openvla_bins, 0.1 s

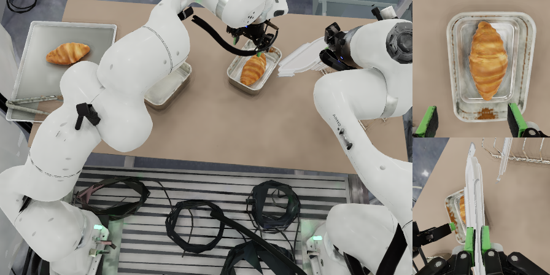R 321 -222 956, -4 -19 98, 56 81 18, 5. L 129 -279 1173, -1 37 93, 84 51 -20, 74. Camera 1114, 1 -37 -93

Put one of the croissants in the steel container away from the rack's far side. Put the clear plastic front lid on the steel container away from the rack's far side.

120 125 132 129 125 126 1 117 128 131 128 129 132 235
